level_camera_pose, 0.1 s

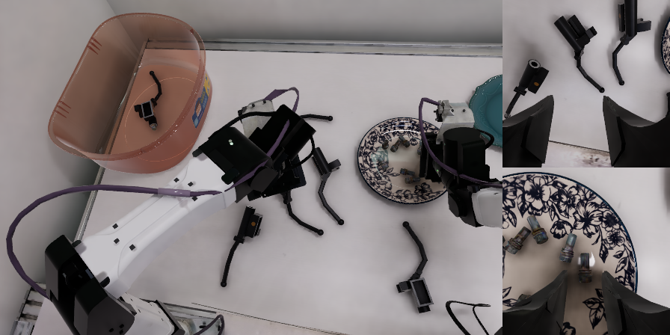R 266 843 385, 2 62 79, 100 -1 -3, 34. L -65 688 287, -1 88 47, 98 -9 19, 51. Camera 876, -15 90 42, 99 16 0
R566711346502562579600499497034 L484672322499588547598491519051

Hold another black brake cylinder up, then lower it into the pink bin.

R566711346502562579600499498035 L489676315497591540598494521052
